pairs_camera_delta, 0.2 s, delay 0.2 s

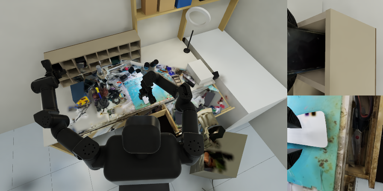R 1 12 1293, -8 35 93, -89 40 -23, 38. L -679 -185 1211, -30 -33 89, 93 -33 19, 80. Camera 1145, -1 -51 -86

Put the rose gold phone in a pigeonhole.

R: position x=+6 y=-2 z=+1 rotation rx=-0.2 ry=-0.1 rz=-0.5 grip=+49 | L: position x=+0 y=+0 z=+0 rotation rx=+0.0 ry=-0.1 rz=+0.1 grip=-16
